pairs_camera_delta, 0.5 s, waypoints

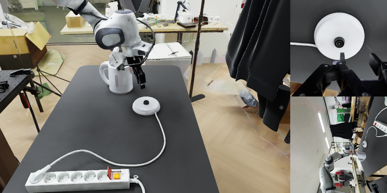R -19 -60 1008, 19 78 59, -32 -52 79, 48. Camera 624, 0 -84 -55

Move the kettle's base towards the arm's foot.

position x=+24 y=+48 z=+2 rotation rx=+0.6 ry=+6.7 rz=+3.2 grip=+1
